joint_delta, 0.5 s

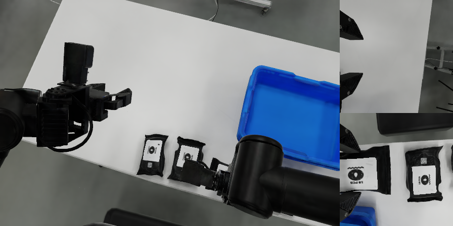R joints -58 -35 100 -116 -51 79 -16, 290 -137 116, 22 -6 -97, 98 -3 22, 68. L joints 5 29 0 -128 87 65 56, 401 201 263, 57 -13 -81, -1 -99 15, 59. Camera 152 -1 1013, 29 8 -95, 25 -97 0

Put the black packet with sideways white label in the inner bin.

R458467490454469516496458 L500500500500500500500501
